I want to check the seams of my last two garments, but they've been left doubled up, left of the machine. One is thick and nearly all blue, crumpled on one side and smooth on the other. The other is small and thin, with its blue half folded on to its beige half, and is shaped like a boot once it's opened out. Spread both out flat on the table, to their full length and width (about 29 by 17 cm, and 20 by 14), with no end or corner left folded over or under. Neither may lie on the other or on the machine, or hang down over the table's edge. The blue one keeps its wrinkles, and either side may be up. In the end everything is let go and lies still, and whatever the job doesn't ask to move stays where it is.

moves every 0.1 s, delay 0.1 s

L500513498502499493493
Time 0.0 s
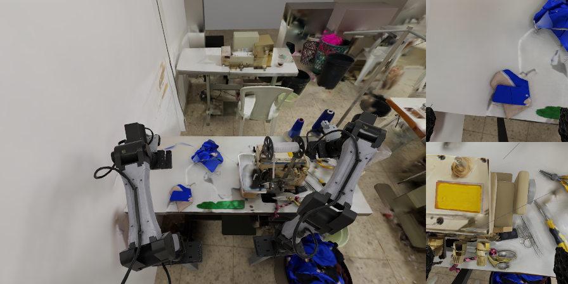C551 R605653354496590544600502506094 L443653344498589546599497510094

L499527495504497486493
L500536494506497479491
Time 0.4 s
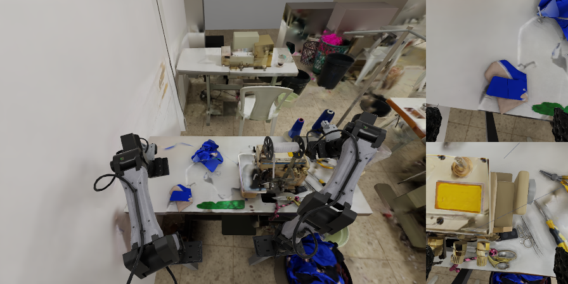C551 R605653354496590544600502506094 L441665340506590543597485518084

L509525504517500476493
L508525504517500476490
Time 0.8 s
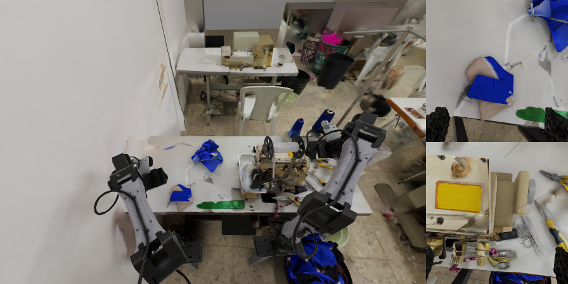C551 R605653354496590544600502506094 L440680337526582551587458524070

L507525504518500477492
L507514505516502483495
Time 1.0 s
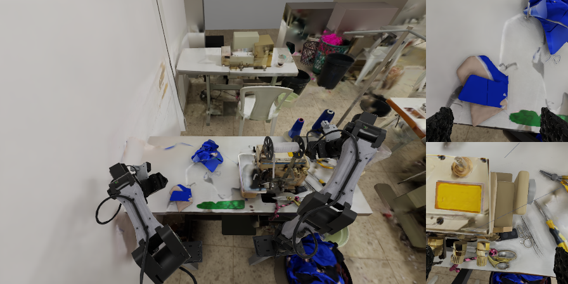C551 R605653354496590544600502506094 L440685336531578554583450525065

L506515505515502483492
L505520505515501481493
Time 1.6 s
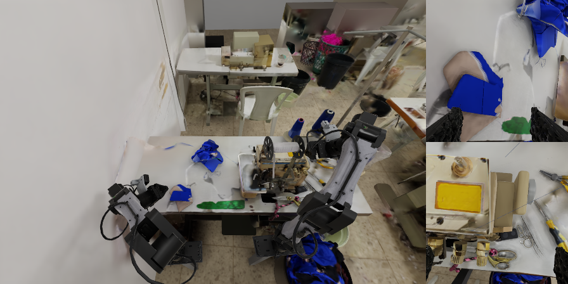C551 R605653354496590544600502506094 L440700334547561564565427521050

L504517501512499485494
L503512503513499487494
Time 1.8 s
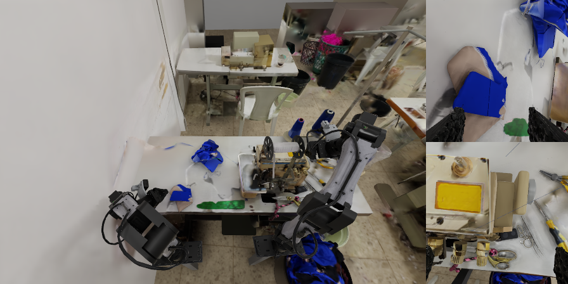C551 R605653354496590544600502506094 L440704334550557565560423521048

L503514502512499486500
L504508501510499489500
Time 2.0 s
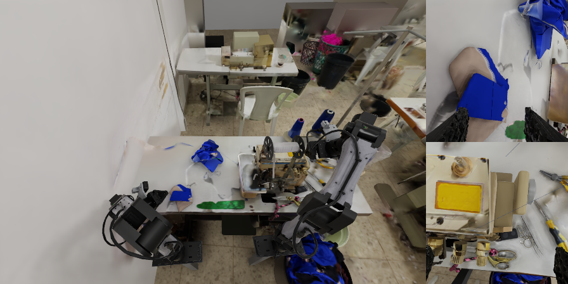C551 R605653354496590544600502506094 L440709333553551568554418519044

L504504503510499492500
L504502503509498493500
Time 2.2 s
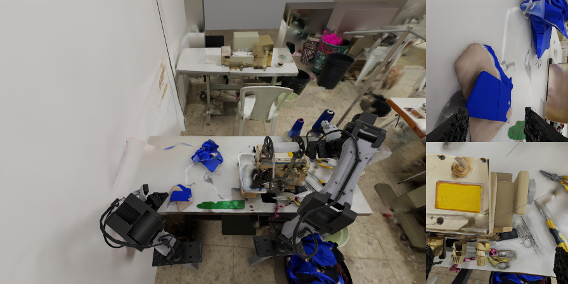C551 R605653354496590544600502506094 L440711333554548569553417517044

L504503503507498492500
L504503502506498492500
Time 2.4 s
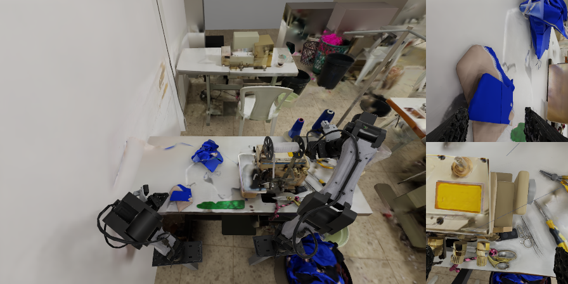C551 R605653354496590544600502506094 L440713333555547569552416516044

L504501502506498493500
L504501501506498492500
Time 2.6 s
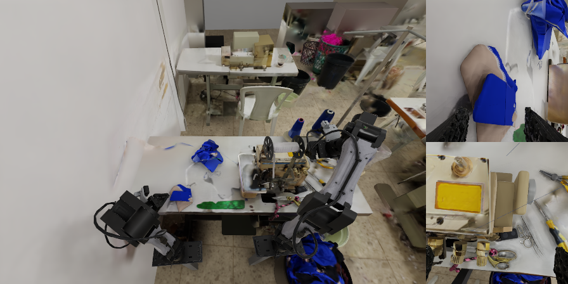C551 R605653354496590544600502506094 L439715334555546570551415515044

L505501501506498492500
L505501501506498492500
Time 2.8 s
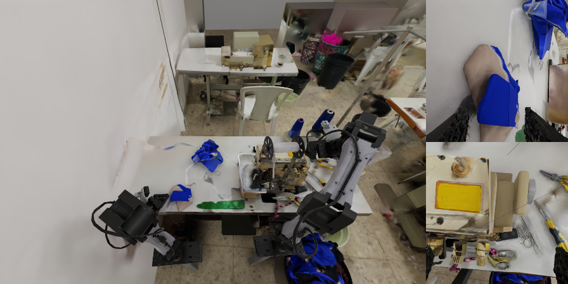C551 R605653354496590544600502506094 L439717334556545570550415515044

L505497501505498493500
L504494501505498494500
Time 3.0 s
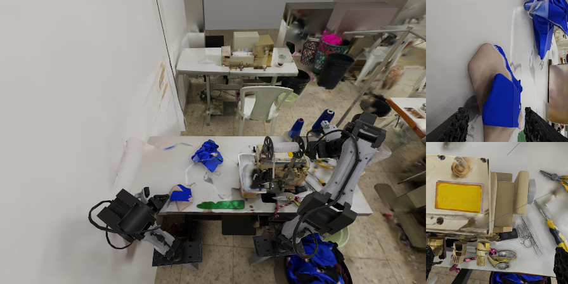C551 R605653354496590544600502506094 L440717334556544570549414514044

L504492501505498494500
L505492500504498494500
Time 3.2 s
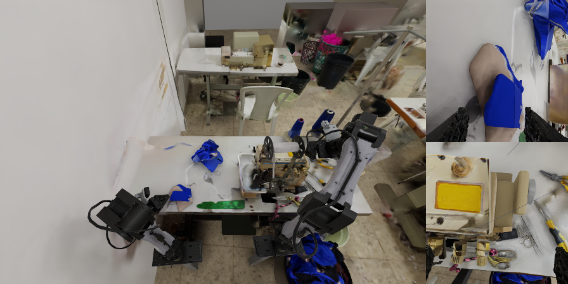C551 R605653354496590544600502506094 L439718334556544571550414514044

L505492500504498493500
L505493500504498493500
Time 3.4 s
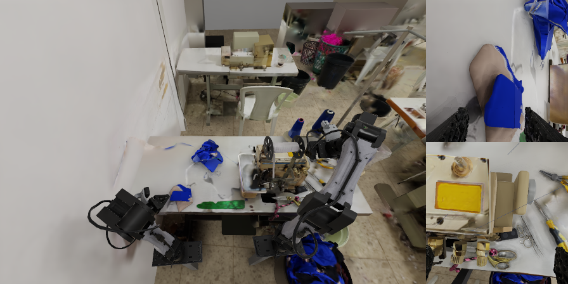C551 R605653354496590544600502506094 L439717334556543571549414513044

L505493500503498494500
L505495500502499495500
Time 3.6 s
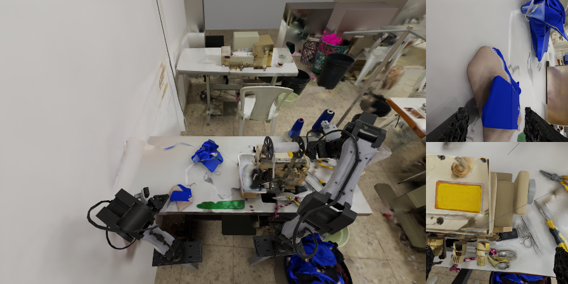C551 R605653354496590544600502506094 L440717334556540573548413512044

L504496500501499496500
L502497499
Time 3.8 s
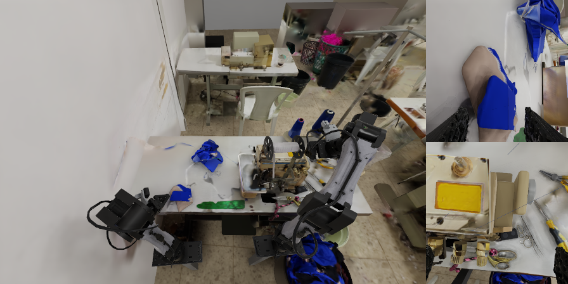C551 R605653354496590544600502506094 L440716334556539573546412511044

L502499499
L502500498
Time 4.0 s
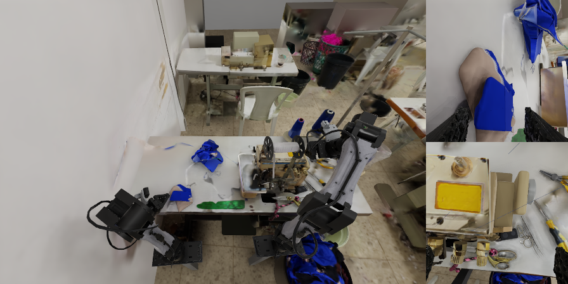C551 R605653354496590544600502506094 L440716334556537574545411510044

L502501498
L502501499
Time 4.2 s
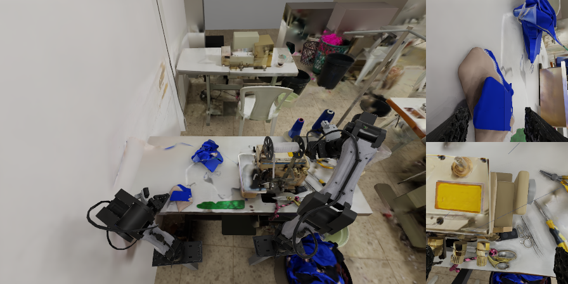C551 R605653354496590544600502506094 L440716334556537574545411510044

hold
hold
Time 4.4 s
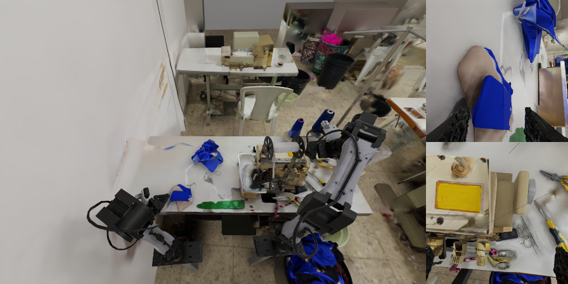C551 R605653354496590544600502506094 L441716334556537574545411511044

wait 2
L501503499
L502506498
L502507498
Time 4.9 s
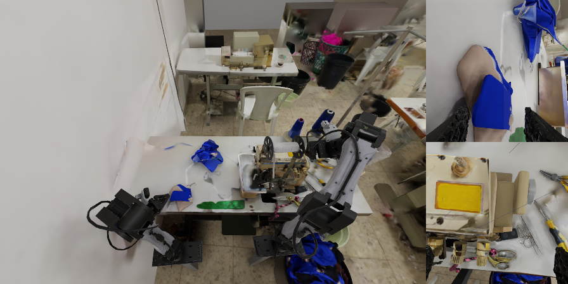C551 R605653354496590544600502506094 L441716334557537574544411511044

L501508499
L498509501
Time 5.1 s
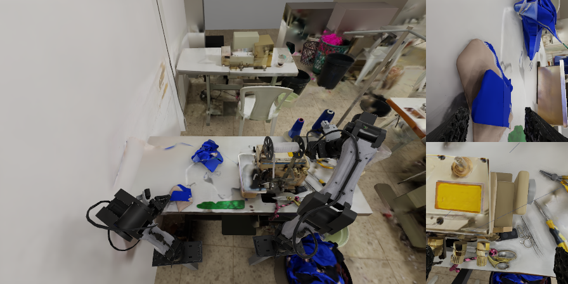C551 R605653354496590544600502506094 L442717333557537573542410512044

L497510501501501503500
L495511502502501504500
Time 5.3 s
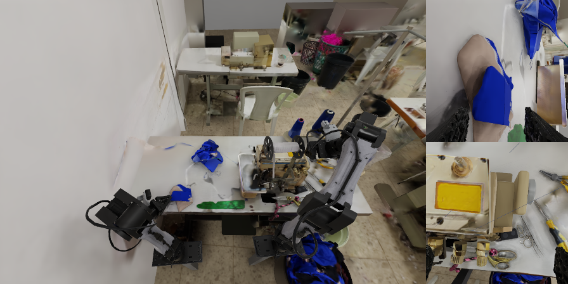C551 R605653354496590544600502506094 L443718333558536573541410513044

L494511503502501505500
L493511503503501506500
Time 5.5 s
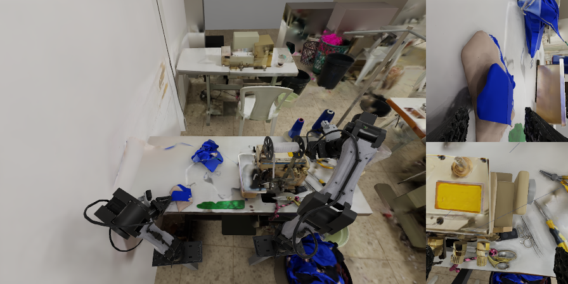C551 R605653354496590544600502506094 L443719332559536572539409514044

L493511504503501507500
L493511503503501507500
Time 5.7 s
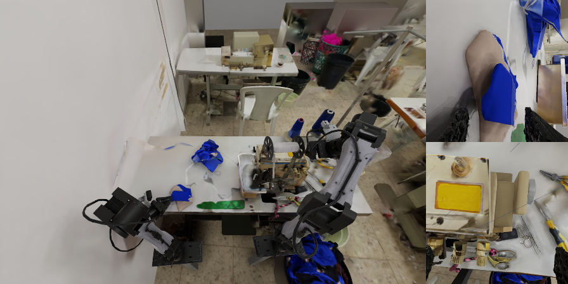C551 R605653354496590544600502506094 L443721332559536572539409514044

L493511503503501507500
L494513503503501507500
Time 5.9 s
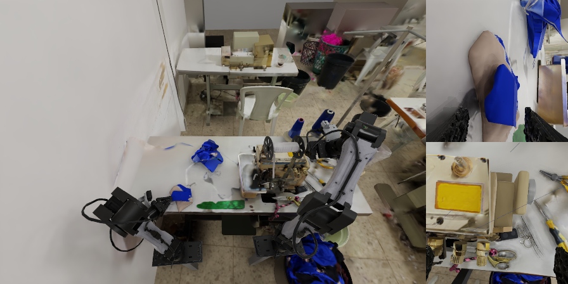C551 R605653354496590544600502506094 L443721333559535573538409513044

L500500500500500500500
L500500500500500500500
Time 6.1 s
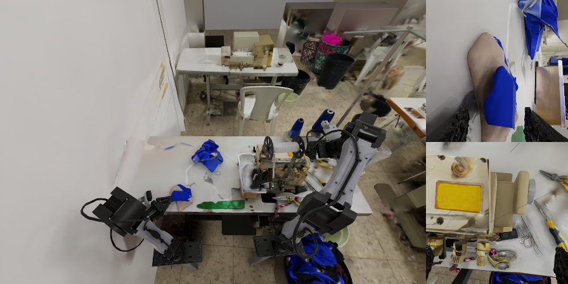C551 R605653354496590544600502506094 L443721333559533574537408512044

hold
hold
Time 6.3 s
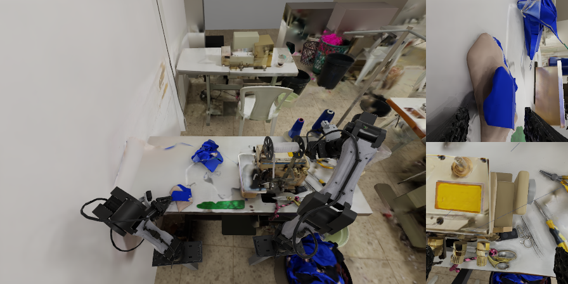C551 R605653354496590544600502506094 L443721333559533574537408512044

L507501502
L514502505
L516502507
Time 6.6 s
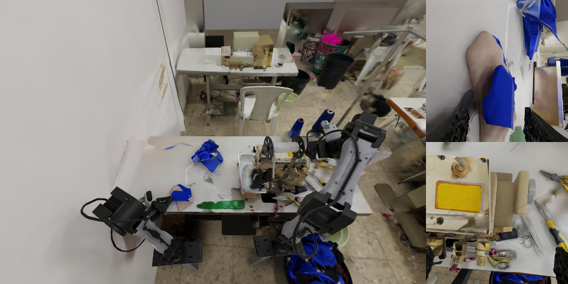C551 R605653354496590544600502506094 L445721333559532574534407513044

L511502511501501505500
L502502512502500507500
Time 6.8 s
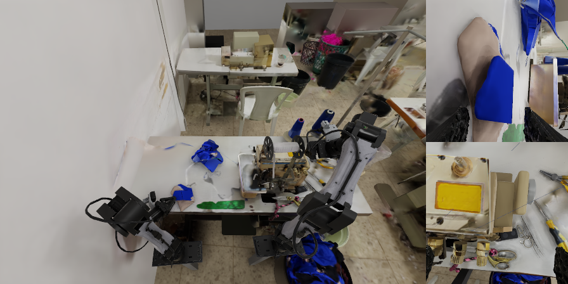C551 R605653354496590544600502506094 L449721333561532573531406514044

L497502511503499507500
L496498509503500507492
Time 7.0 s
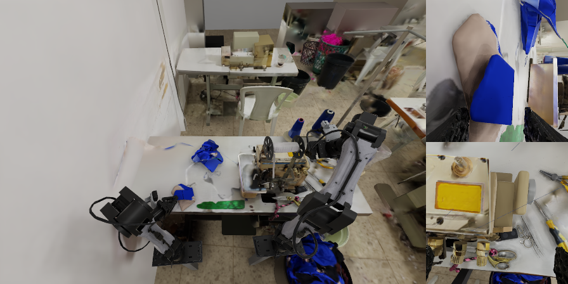C551 R605653354496590544600502506094 L451721334561531573531406515044

L496494509503500508492
L497491509503501508487
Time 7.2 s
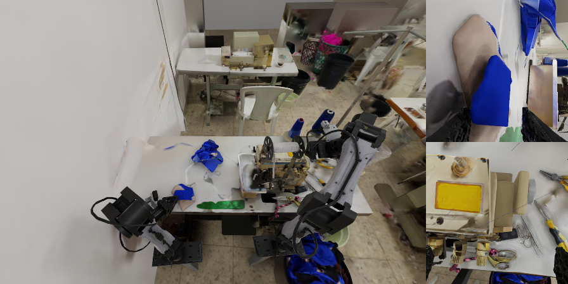C551 R605653354496590544600502506094 L451720334560531573531406515036

L498490510503501508491
L500494510502501507494
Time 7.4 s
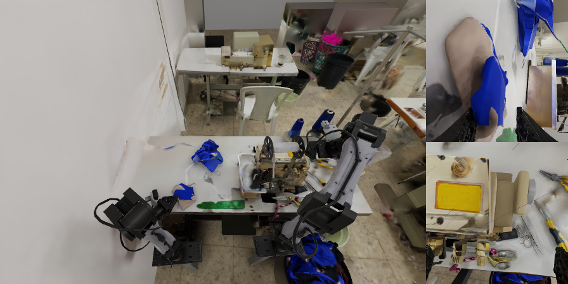C551 R605653354496590544600502506094 L451718335560532573532406514028

L501498511502500506500
L501500511502500506500
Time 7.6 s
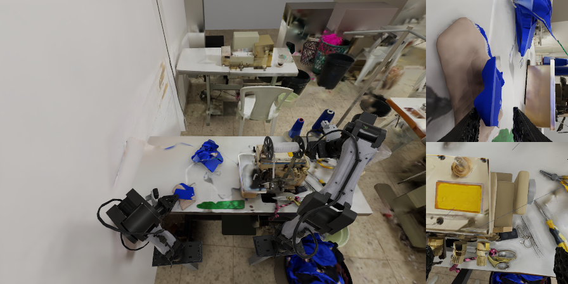C551 R605653354496590544600502506094 L453718335560532573532406515027

L497500511503500507473
L493499511504500508473
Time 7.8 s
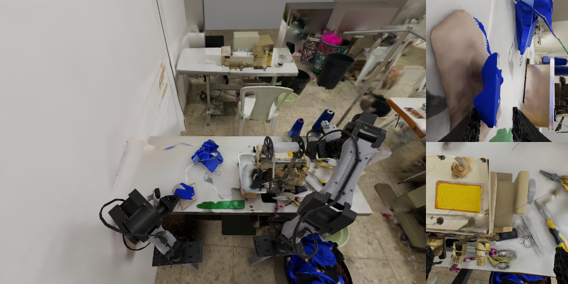C551 R605653354496590544600502506094 L454718336561532572530406516009

L492498510504500508491
L492498508504500508491
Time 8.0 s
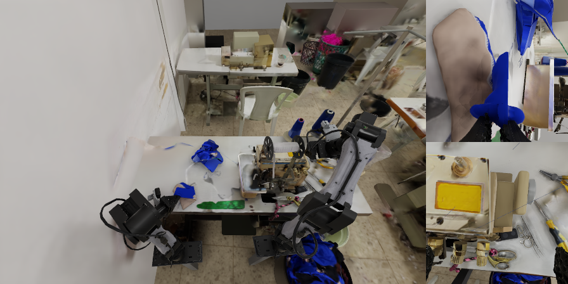C551 R605653354496590544600502506094 L454718336561532573530406516009

L493498508504500508491
L493495507504500509491
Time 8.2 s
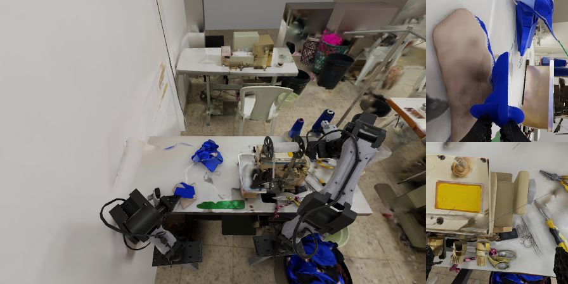C551 R605653354496590544600502506094 L454718336561532573530406516009

L494493507504500508491
L496494504503500505491
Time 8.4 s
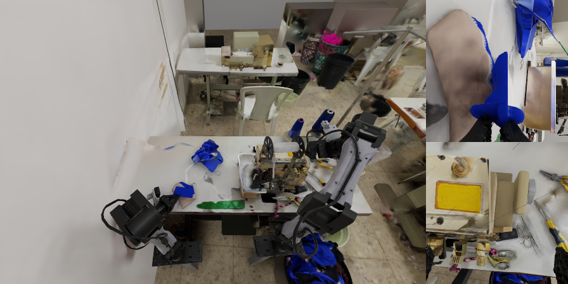C551 R605653354496590544600502506094 L453717337560533573533407515009

L497498503502500503491
L498500502
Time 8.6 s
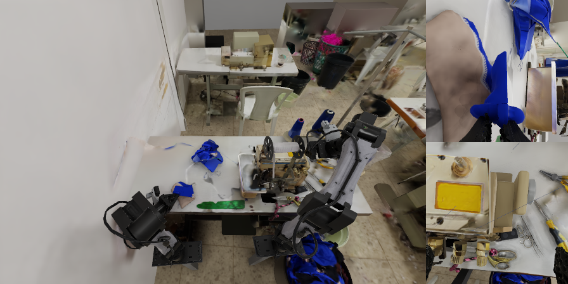C551 R605653354496590544600502506094 L453716337559533574535407514009

L498500502
L498500502
